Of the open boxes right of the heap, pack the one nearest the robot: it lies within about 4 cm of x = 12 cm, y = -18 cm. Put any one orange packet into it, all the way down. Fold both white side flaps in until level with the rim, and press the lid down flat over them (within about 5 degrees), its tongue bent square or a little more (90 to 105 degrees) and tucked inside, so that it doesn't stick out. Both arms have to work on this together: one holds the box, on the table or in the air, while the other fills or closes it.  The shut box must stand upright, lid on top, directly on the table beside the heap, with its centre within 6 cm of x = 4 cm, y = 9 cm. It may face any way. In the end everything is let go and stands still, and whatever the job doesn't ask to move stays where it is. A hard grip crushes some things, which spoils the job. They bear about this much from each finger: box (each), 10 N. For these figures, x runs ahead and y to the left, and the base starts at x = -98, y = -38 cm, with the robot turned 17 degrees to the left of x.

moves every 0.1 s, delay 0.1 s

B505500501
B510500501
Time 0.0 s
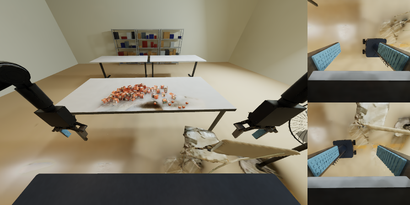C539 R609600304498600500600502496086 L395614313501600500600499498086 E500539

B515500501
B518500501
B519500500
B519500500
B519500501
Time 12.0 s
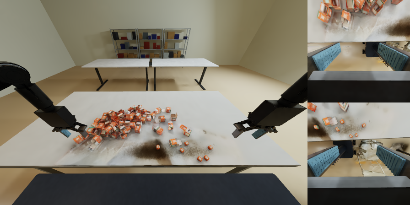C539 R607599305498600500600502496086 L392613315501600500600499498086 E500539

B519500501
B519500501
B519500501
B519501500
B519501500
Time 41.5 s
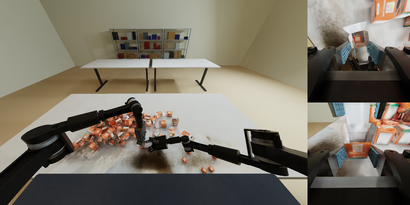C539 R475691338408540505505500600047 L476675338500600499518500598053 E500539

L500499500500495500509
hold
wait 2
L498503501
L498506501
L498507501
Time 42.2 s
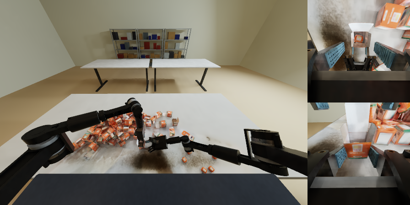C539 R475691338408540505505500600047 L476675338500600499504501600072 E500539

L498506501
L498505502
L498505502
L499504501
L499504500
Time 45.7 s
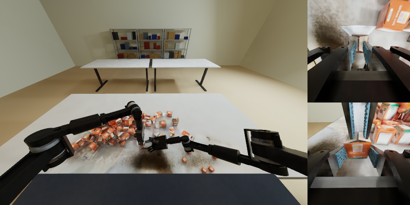C539 R474691338408540505505500600047 L475682339500600499504501600017 E500539

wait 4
L500501500
L500495500
L500488499
L500485499
L499486500
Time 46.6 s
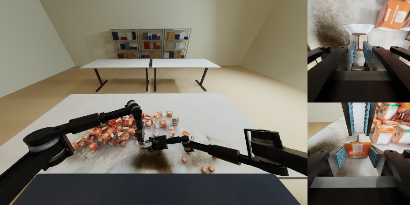C539 R474691338408540505505500600047 L475679339500600500504500600017 E500539

L498487500
L498486500
L498486500
L497487500
L495487500
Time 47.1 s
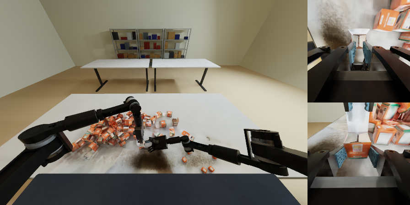C539 R474691338408540505505500600047 L474672339500600500504500600017 E500539

L493488500
L492488500
L492489500
L492495500
L491499500
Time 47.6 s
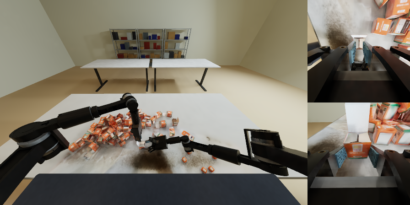C539 R474691338408540505505500600047 L471666339500600500504500600017 E500539

L491500501
L492501501
L493501500
L493501500
L496500500
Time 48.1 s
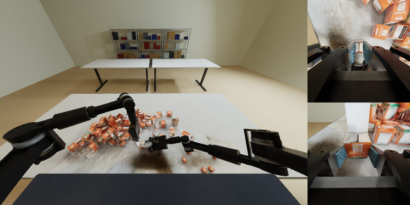C539 R474691338408540505505500600047 L466666339500600499504501600017 E500539

L499502500
L500504500
L501505500
L501503500
L500502500
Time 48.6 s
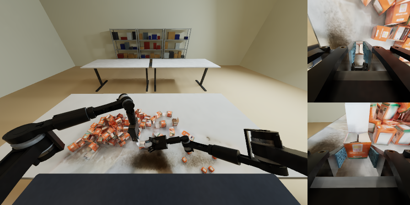C539 R474691338408540505505500600047 L466668339500600499504501600017 E500539

L501502500
L501502500
L501502500
L502502500
L502502500
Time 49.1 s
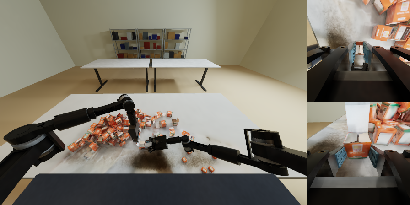C539 R474691338408540505505500600047 L466669339500600499504501600017 E500539

hold
L501501500
L501502500
hold
L501501499
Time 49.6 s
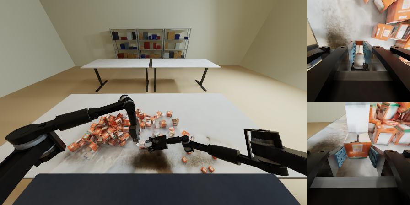C539 R474691338408540505505500600047 L467670339500600499504501600017 E500539

L502501499
hold
L501501500
L501502500
L501501500
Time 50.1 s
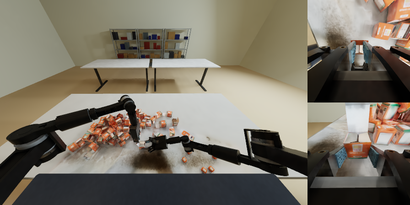C539 R474691338408540505505500600047 L467671339500600499504501600017 E500539

L502501500
L502502500
hold
hold
hold
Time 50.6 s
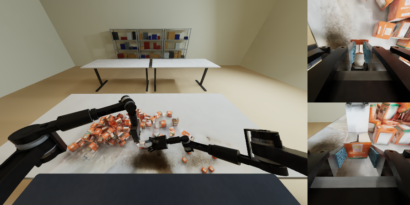C539 R474691338408540505505500600047 L468671339500600499504501600017 E500539

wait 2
L498495500
L496491500
L492492501
L489494501
L488498500
L487501501
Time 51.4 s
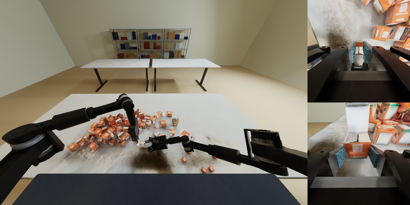C539 R474691338408540505505500600047 L465668339500600500504500600017 E500539

L489505501
L493508500
L497510500
L500511500
L500507500
